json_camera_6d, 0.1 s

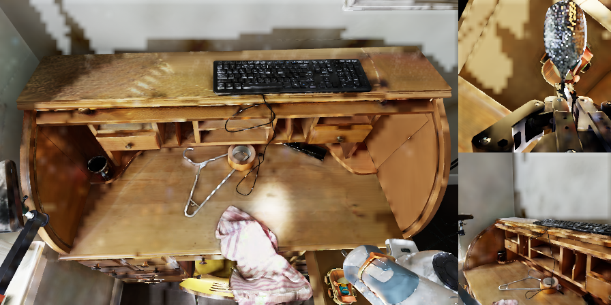R 448 392 759, 9 50 86, -78 57 -25, 7. Camera 1082, 0 -57 -82
{"arm": {"position": [0.448, 0.392, 0.759], "rotation": [0.617, 0.654, -0.439, -0.782, 0.571, -0.249], "gripper": 0.007}}

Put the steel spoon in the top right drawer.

{"arm": {"position": [0.472, 0.414, 0.780], "rotation": [0.607, 0.661, -0.442, -0.789, 0.569, -0.234], "gripper": 0.000}}
